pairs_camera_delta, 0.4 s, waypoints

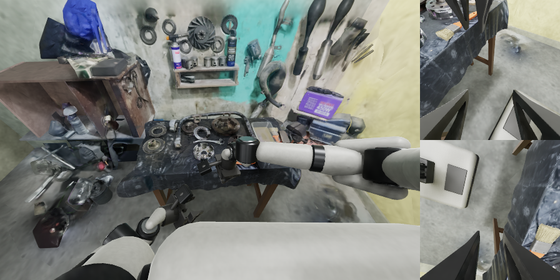R 51 153 639, -13 73 67, -30 -67 68, 30. L -50 235 574, 72 3 69, 54 59 -60, 59. Base. Camera 634, 0 -71 -70

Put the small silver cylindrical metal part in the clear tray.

R: position x=+0 y=+0 z=+0 rotation rx=+0.0 ry=+0.0 rz=+0.1 grip=-1 | L: position x=+0 y=+0 z=+0 grip=+1 | base forward=+18 left=+7 turn_left=+0.0
